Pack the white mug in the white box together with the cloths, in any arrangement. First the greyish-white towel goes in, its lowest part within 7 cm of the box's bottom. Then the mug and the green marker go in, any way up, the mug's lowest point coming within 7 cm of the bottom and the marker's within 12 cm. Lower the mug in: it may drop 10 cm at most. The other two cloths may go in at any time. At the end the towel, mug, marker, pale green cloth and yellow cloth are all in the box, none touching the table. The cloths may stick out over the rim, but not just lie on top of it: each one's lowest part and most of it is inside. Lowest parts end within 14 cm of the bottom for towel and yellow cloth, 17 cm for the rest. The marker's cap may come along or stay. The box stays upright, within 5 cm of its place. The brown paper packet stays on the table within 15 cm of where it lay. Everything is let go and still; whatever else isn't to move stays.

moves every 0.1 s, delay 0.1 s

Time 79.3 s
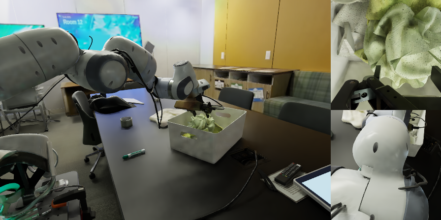C517 R544586489534586537420506560076e446508377

R498500498
R498500498
R498500498
R498500498
R498500498
R498500498
R498500498
R498500498
R498500498
R499499499
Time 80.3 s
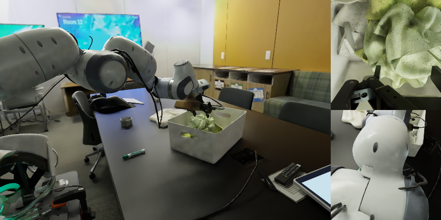C517 R544586489534587537420506560076e446508377

hold
hold
hold
hold
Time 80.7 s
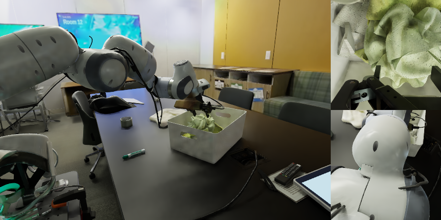C517 R544586488534587536420506560076e446507377

hold
hold
R497488498
R495476496
R488456491
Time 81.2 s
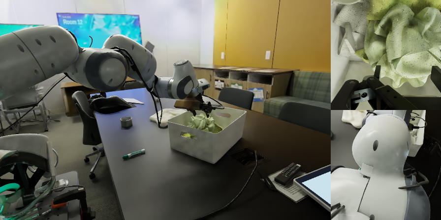C517 R544585488534587537420506559076e446505377

R482441486499501502500
R465441480497503505495
R449447474496505508495
R440469472495506510490
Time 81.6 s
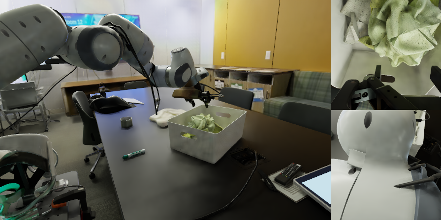C517 R539567486534586537420505560071e443488374

R436487472493507511494
R437499473493508511495
R455504478495507508500
R459505479495507507495
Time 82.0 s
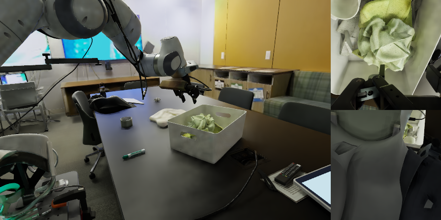C517 R522563481527591532422501563065e436472370

R460504480495508507495
R456504481494508508495
R466501486495507506500
R465499486495507506494
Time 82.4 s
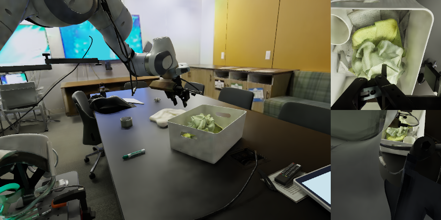C517 R511566477523594527425499567059e432466368

R463499485495508506494
R457501484495509507495
R467500488496507506500
R465500488496507506494
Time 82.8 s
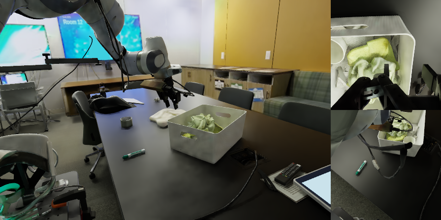C517 R501567473520595522428498570053e428461367

R464500487495508506494
R458502486495509507495
R468500490496508506500
R468504491496508506500
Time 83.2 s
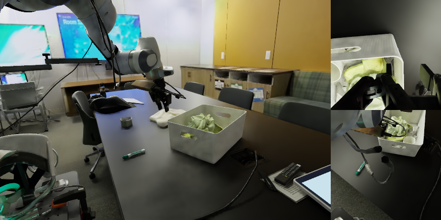C517 R490568470515597517432498573047e424458365

R467509490496508506500
R463514490495509506500
R462522491495508506495
R464526492495508506495
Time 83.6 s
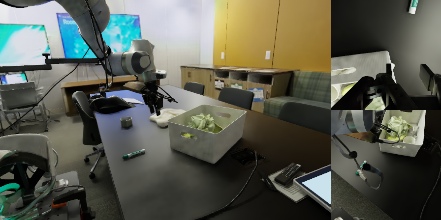C517 R478574466511599512436498577047e420455365

R467530493496508505500
R472533494497508505500
R475536497497507504500
R478539501498507504500
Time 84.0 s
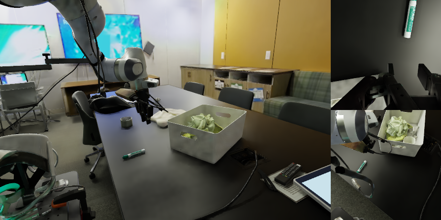C517 R467583460506600506440499580042e419456366

R487530506499506502500
R488532507500506502500
R487534508500506502500
R485537507499507502500
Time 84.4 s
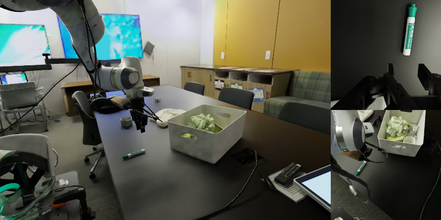C517 R462591458504600503442500581042e419458368

R488531508500506502500
R490528509500506501500
R493524510500505501500
R494521510500505501500
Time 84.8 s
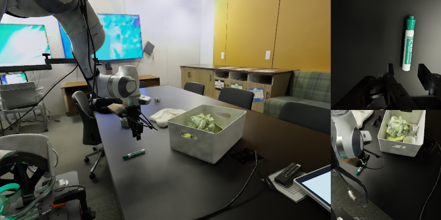C517 R456600456501600501444500583042e419460371

R495519510500505501500
R497517511501505501500
R498515511501504500500
R499514511501504500500
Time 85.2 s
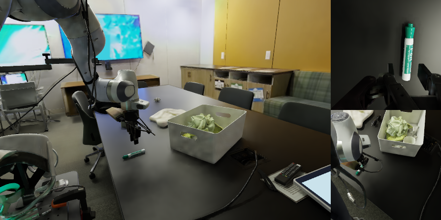C517 R453605456500600499446500584042e419462373

R499513511501504500500
R499512511501504500500
R500512511501504500500
R501510512501504500500
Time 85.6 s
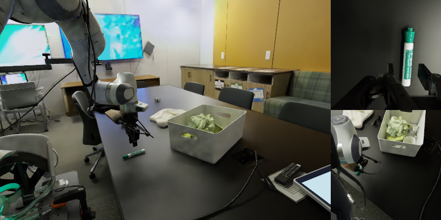C517 R452607455499600499446501584042e419463374

R503508512501504500500
R504506513501504500500
R504505513501504499500
R505504513501503499500
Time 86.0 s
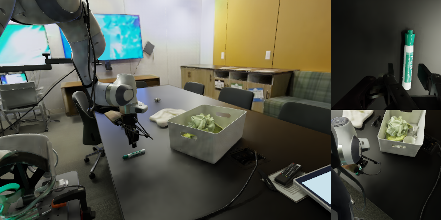C517 R451608455499600498447501585042e419464375

R505504513501503499500
R505504513
R504504511
R503503508
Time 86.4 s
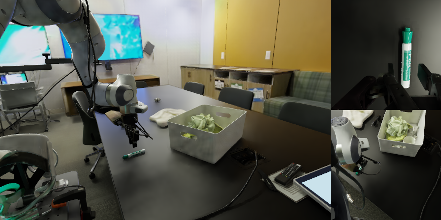C517 R451609457500600499449500586042e418465376

R502502504
hold
hold
R500498498
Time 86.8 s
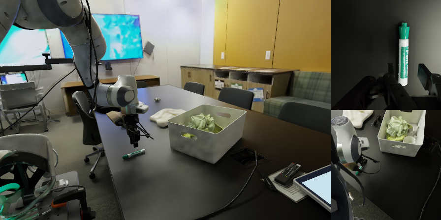C517 R452610459500600500449500586042e419467377

R499498498
R499498498
R499498498
R499498498
R499498498
R499498498
R499498498
R499498498
R499498498
R499498498
R499498498
R499499498
hold
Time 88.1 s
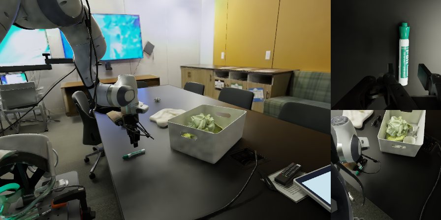C517 R452610459500600499449500586042e419467377

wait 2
R499509500
R498518501500498500500
R498527502
R498534504501497500500
R500535506502497500500
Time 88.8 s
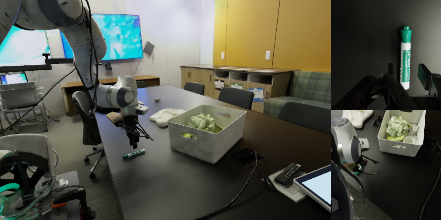C517 R451612457499600498449501586042e419467378

R502533509502497499500
R504528511502497499500
R506523513503498499500
R506517513503498498500
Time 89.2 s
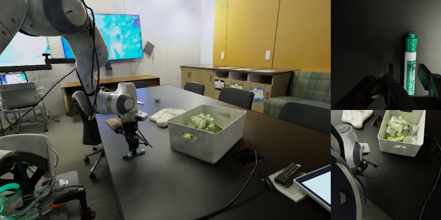C517 R450619456498600497448502585042e420471380

R506513513503498498500
R506510512503498498500
R506509512502498498500
R506509511502498498500
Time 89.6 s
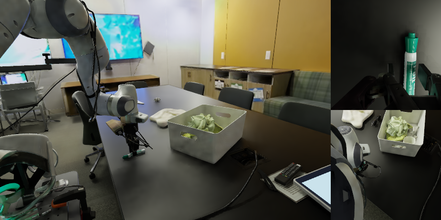C517 R450621456498600498448501585042e420473381

R506509511502498498500
R505509509502498499460
R504507506501499499460
R503504503501499499460
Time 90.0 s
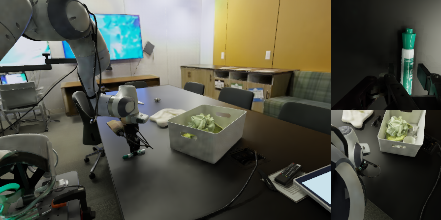C517 R451622458499600499447500585035e421474382

R502501501500499499470
R502499499500500499479
R501498498500500500483
R500498498500501500483
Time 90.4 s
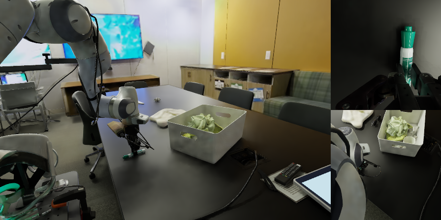C517 R451623459500600500446500584017e421475382

R500498498500501500483
R500498498
R499498499
R499498499
R499498499
R499486499
R499473499
R502451499500502500490
R503433496499503501490
R508422493498506501490
